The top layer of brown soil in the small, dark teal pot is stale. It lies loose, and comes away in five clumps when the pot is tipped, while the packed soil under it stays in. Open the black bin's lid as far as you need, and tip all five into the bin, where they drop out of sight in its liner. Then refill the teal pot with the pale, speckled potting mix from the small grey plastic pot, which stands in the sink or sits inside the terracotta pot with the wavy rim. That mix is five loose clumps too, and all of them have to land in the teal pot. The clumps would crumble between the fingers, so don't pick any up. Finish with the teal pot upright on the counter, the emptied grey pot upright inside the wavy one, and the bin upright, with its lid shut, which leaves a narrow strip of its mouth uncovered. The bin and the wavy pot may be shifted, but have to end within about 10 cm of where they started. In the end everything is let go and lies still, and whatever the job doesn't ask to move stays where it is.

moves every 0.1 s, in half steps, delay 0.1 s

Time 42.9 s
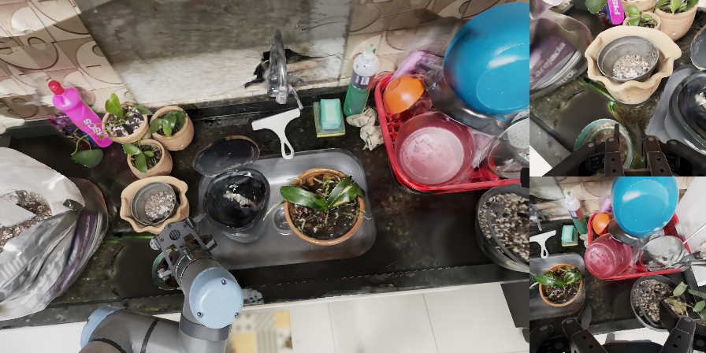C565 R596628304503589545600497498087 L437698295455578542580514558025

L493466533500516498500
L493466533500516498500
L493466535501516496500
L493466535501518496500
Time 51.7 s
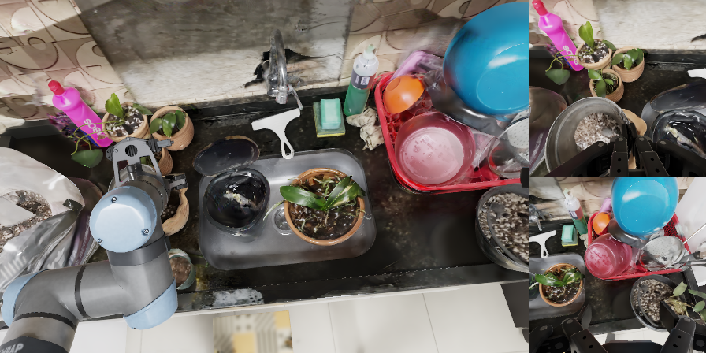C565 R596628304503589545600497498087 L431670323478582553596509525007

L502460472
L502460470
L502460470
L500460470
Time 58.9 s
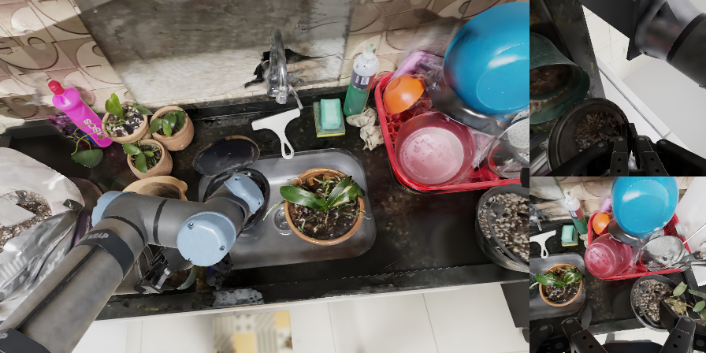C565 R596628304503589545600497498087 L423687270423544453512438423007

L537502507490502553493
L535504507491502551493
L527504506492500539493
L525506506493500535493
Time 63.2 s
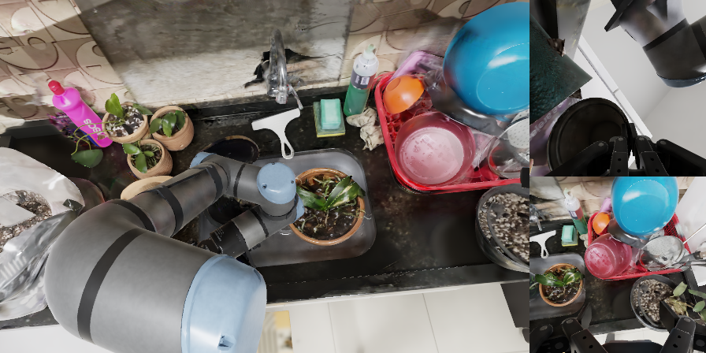C565 R596628304503589545600497498087 L435683273420495441551443436007

L473396504523470423493
L472388500528476417493
L472384498532484416493
L473382494536492418493
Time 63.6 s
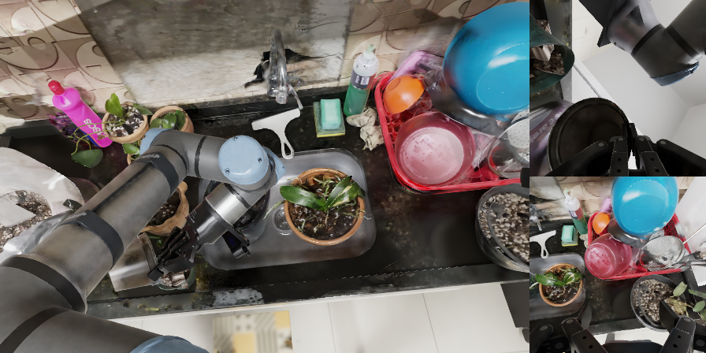C565 R596628304503589545600497498087 L432671274431526432539434435007

L473384490537498423493
L476388486538504431493
L478396485537508439493
L480408483536512449493
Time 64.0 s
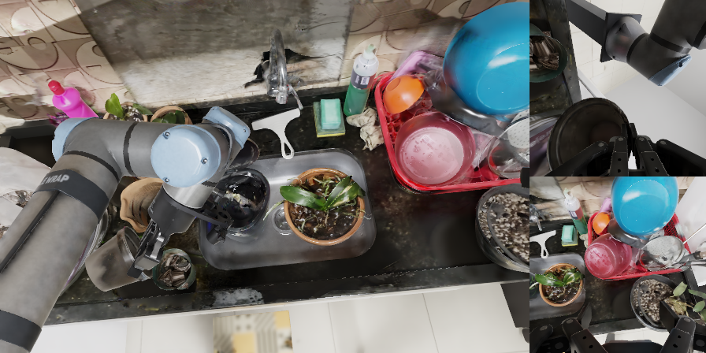C565 R596628304503589545600497498087 L429657272445556438519436426007

L484424484530512460493
L488444488522510473493
L491464493515506482493
L495478495509504491493
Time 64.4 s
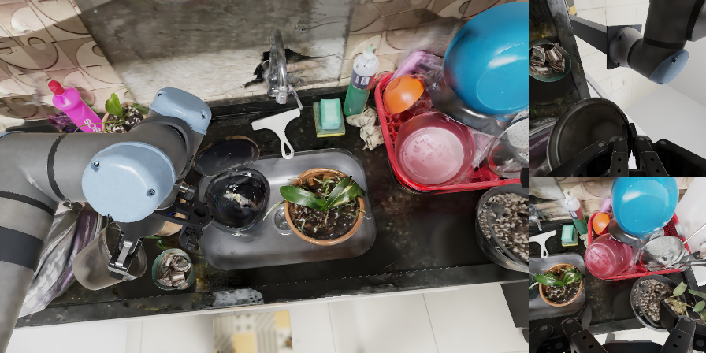C565 R596628304503589545600497498087 L428649271452570447505443418007

L496488497505502495493
L498494500
L498496500
hold
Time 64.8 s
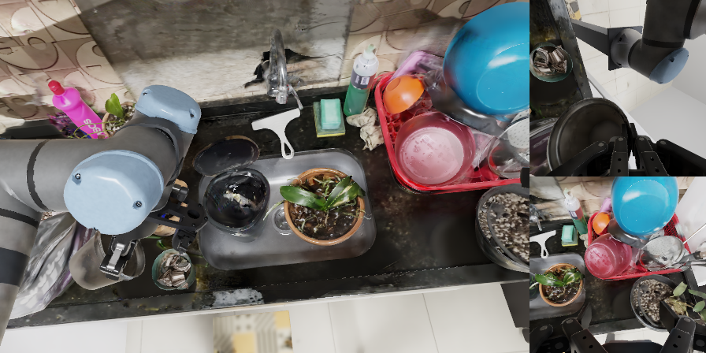C565 R596628304503589545600497498087 L428647270453572449503444417007

hold
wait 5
L500504502502498500493
L501512508508494503493
L503524519518486505493
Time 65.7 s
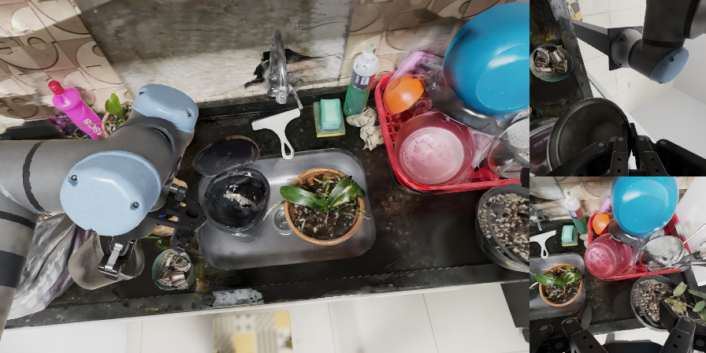C565 R596628304503589545600497498087 L427647271453573450504445417007

L506538531529476508493
L508554544541466510493
L510566558553456512493
L512576572563446511493
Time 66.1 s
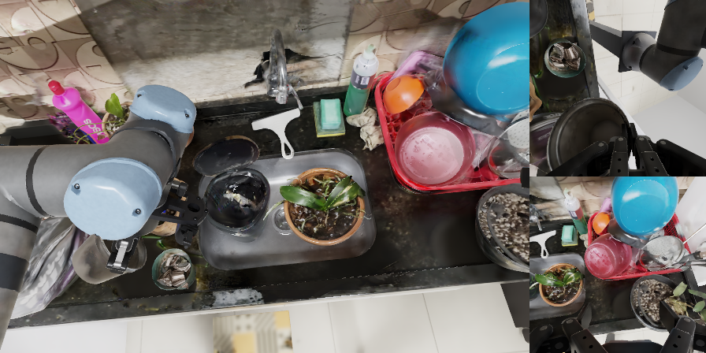C565 R596628304503589545600497498087 L428652275456578455515457411007

L512582585571438510493
L513586595579428509493
L513584605586422508493
L512580611590416505493
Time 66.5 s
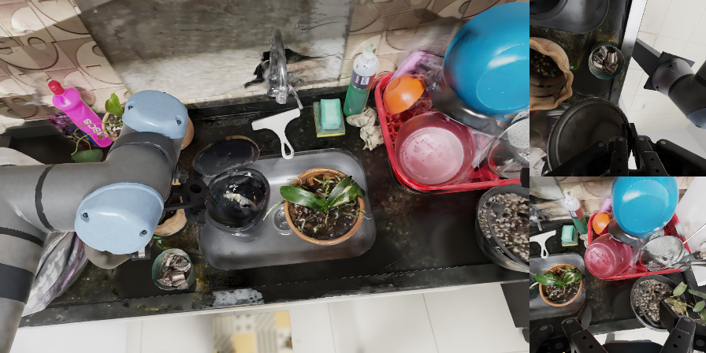C565 R596628304503589545600497498087 L429662285462588470540486410007

L510574617593410501493
L507564618594408495493
L505554618594406491493
L504542614593408485493
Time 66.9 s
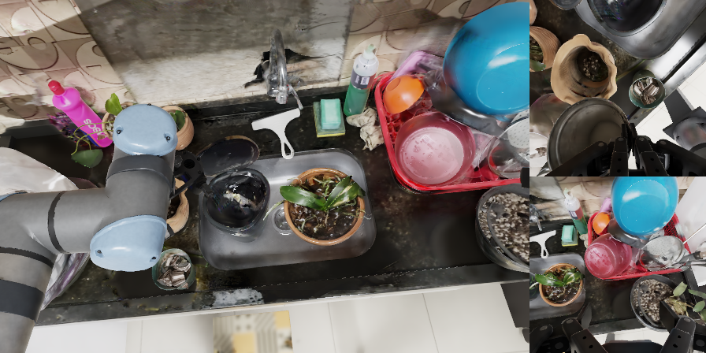C565 R596628304503589545600497498087 L431671300469595493571518432007

L502530609592410481493
L502518601588412476493
L501506593585418474493
L501496581581424471493
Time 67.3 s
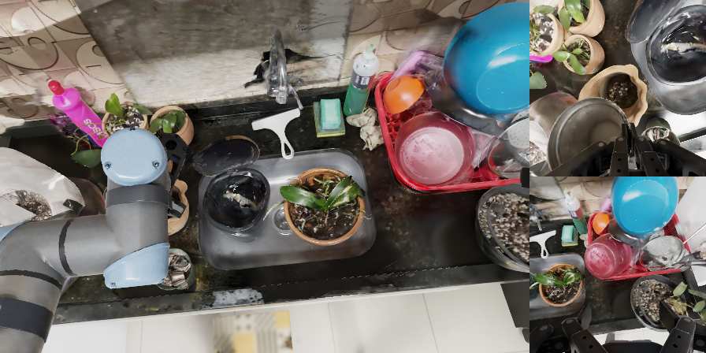C565 R596628304503589545600497498087 L431674313474595519591531473007

L500490571575432470493
L500484559569440469493
L499482546561448470493
L499482536550456475493
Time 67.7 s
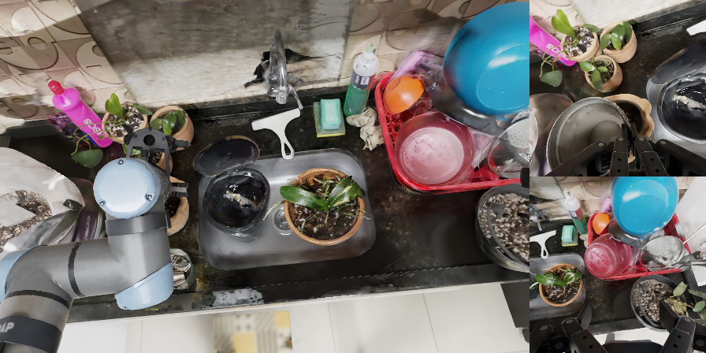C565 R596628304503589545600497498087 L431673322477588541597522508007

L498484526540466477493
L499488518529476484493
L501492510518484488493
L501496506509492493493
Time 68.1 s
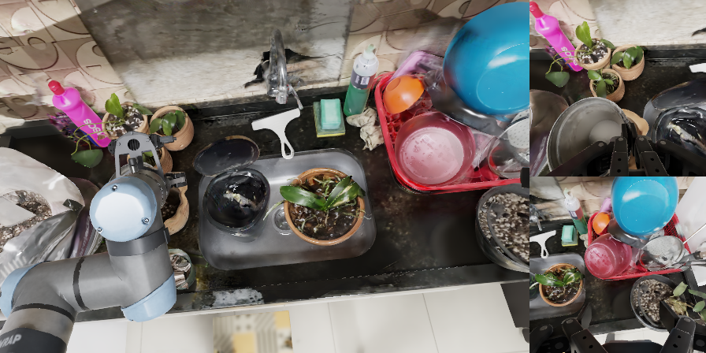C565 R596628304503589545600497498087 L431670325477582552596511524007

L500500502505496497493
hold
hold
hold
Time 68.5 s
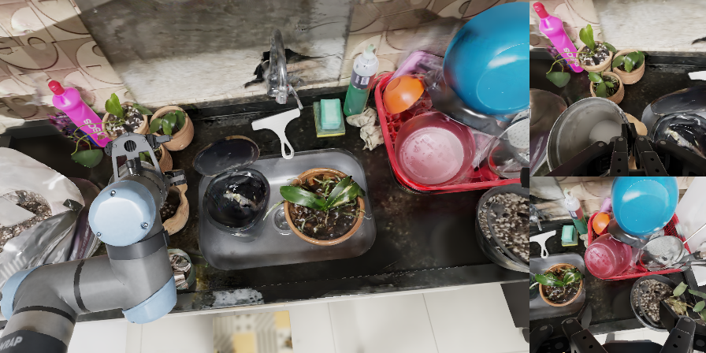C565 R596628304503589545600497498087 L431670325478582553596509526007

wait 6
L502510500498500502493
L502522500
L502532500
L502540498496500501493
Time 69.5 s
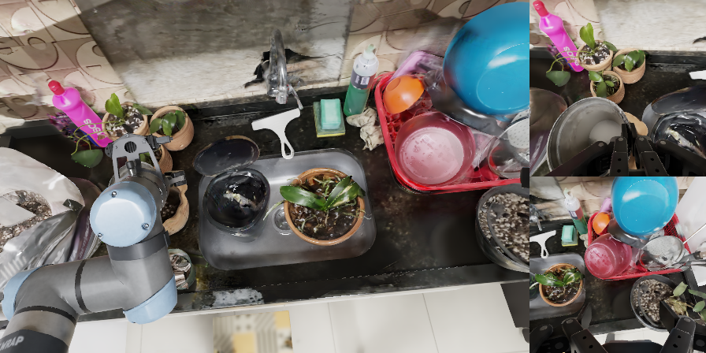C565 R596628304503589545600497498087 L430672325477582553596510526007

L502544498
L502546498
L502548500
L502548500
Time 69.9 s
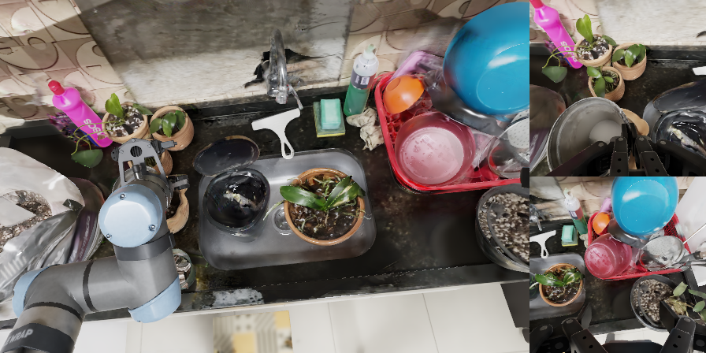C565 R596628304503589545600497498087 L430677325477582552596510526007

L502548500
L502548500
L502548500
L502548500
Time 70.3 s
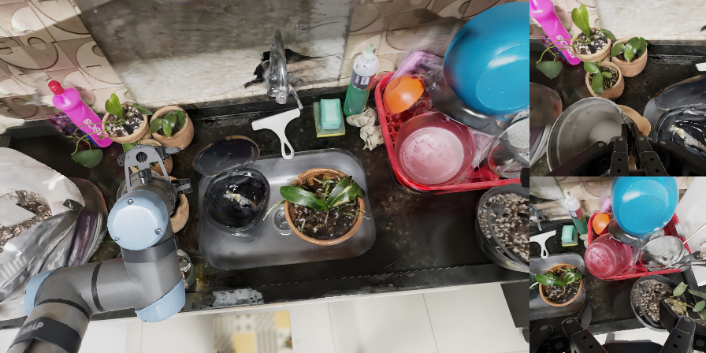C565 R596628304503589545600497498087 L430683325477583552596510526007

L502548498
L502548498
L502548498
L502548498
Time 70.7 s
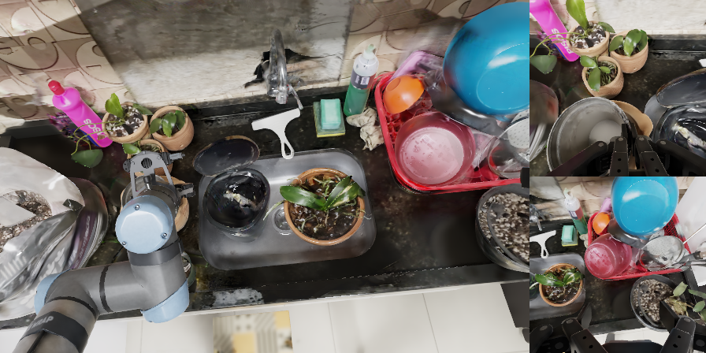C565 R596628304503589545600497498087 L430688325477583552596510526007

L502544500
L502542500
L502538500
L502536500
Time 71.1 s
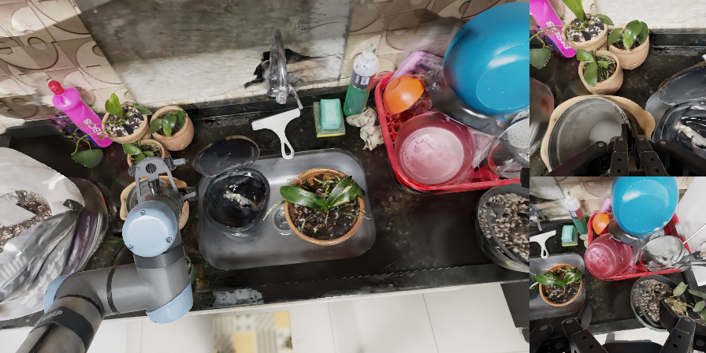C565 R596628304503589545600497498087 L430693325477583552596510526007

L502532500
L502528498
L502524498
L502522498
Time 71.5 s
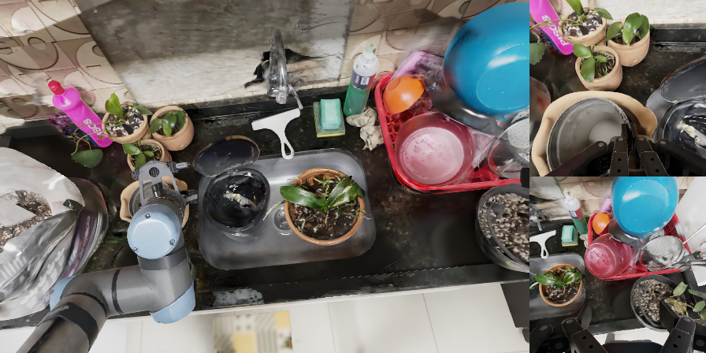C565 R596628304503589545600497498087 L430697325477583552596510526007

L500516500500500500514
L498510500500500500512
L496506499500500500512
L494504497500500500512
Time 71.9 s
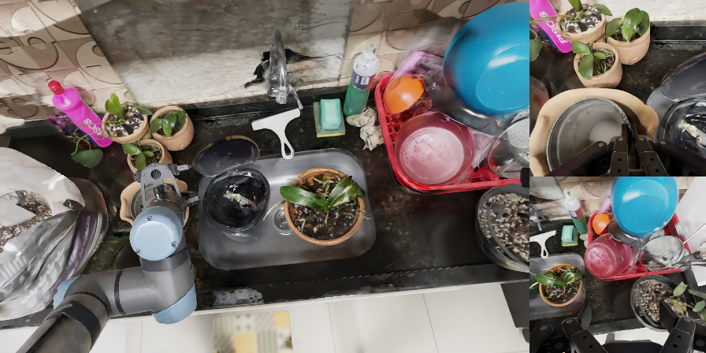C565 R596628304503589545600497498087 L430699325477582552596510526012

L496490499500500500506
L498478500
L502466500
L502458502
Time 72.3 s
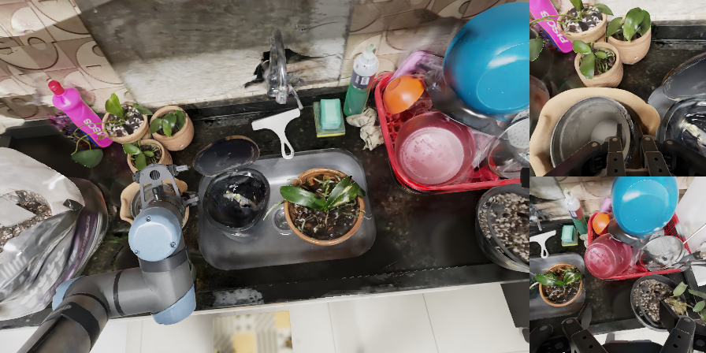C565 R596628304503589545600497498087 L430698325477583551596510526019

L504454503
L504452503
L504450503500500500505
L504450501500500500505
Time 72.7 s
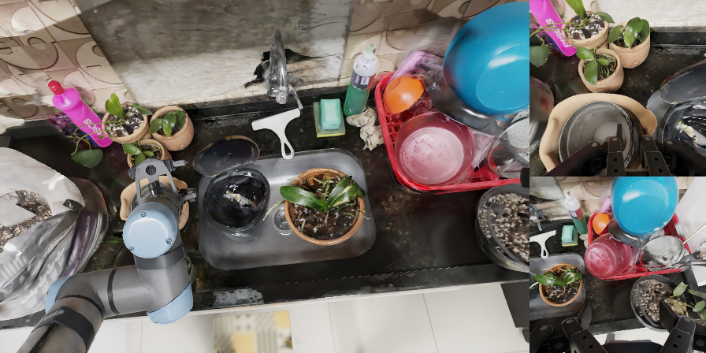C565 R596628304503589545600497498087 L430692325477583551596510527019

L504448501500500500510
L504448501500500500510
L502448500500502500512
L502450500500502500510
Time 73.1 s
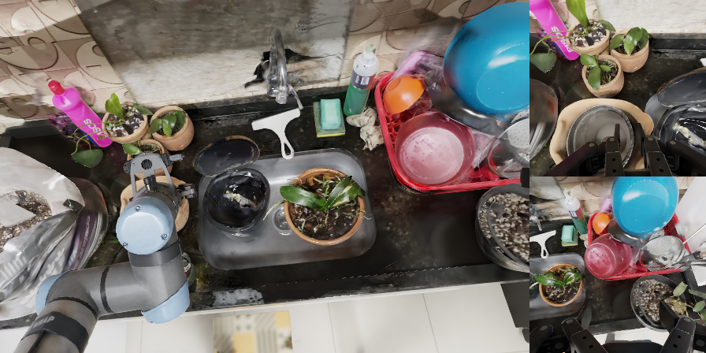C565 R596628304503589545600497498087 L430686325477583551596510527027

L502462500500502500506
L502474502500500500505
L500484502
L500490502
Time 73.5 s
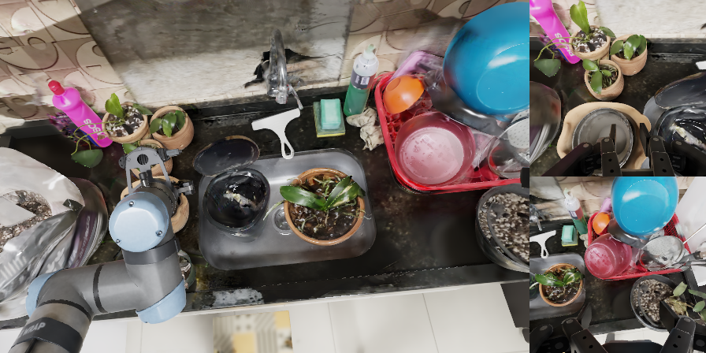C565 R596628304503589545600497498087 L431682325477583551596510526034

L500494502
L500496502
hold
hold
